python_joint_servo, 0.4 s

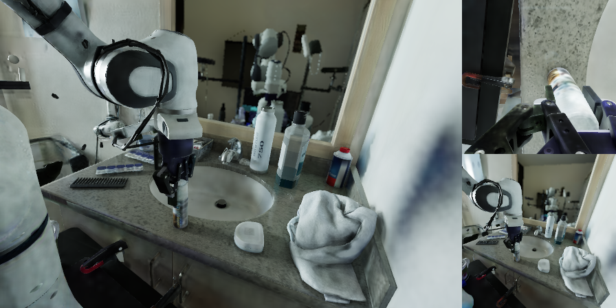R joints -17 -37 15 -172 11 136 65, 297 -27 81, 1 -2 -100, 98 20 1, 36. Camera -43 -355 389, 81 46 -38, 53 -85 10
arm.servo_j([-0.291, -0.640, 0.266, -3.003, 0.187, 2.379, 1.140])
arm.gripper.move(0.036)

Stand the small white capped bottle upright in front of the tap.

arm.servo_j([-0.288, -0.620, 0.258, -2.991, 0.195, 2.378, 1.129])
arm.gripper.move(0.006)
